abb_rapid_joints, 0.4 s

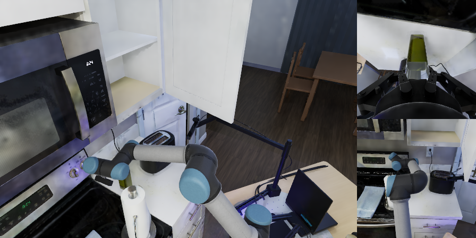R joints -220 -52 66 -99 -132 -84, 490 540 156, 47 -47 -74, 70 71 -1, 54. Camera -483 565 1121, 78 -28 -56, -34 -94 0
MoveAbsJ [-219.8,-51.6,65.7,-99.4,-131.8,-83.6], vmax, fine, tool0;
g_MoveTo 53.7;

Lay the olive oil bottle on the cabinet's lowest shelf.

MoveAbsJ [-219.9,-52.0,65.6,-99.5,-131.7,-83.3], vmax, fine, tool0;
g_MoveTo 13.9;
